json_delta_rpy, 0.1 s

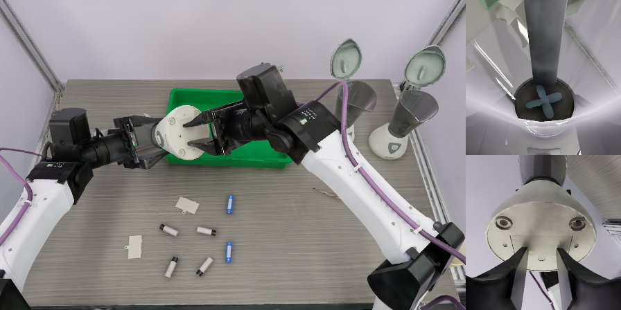R 358 76 314, 37 69 -62, -71 -22 -67, 31. L 395 150 253, 56 -74 -38, 72 21 66, 61. Camera -3 7 850, 50 -1 -86, -1 -100 1

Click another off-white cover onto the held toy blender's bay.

{"right": {"grip": 0.32}, "left": {"position": {"x": 0.5, "y": -0.4, "z": 0.2}, "grip": 0.24}}
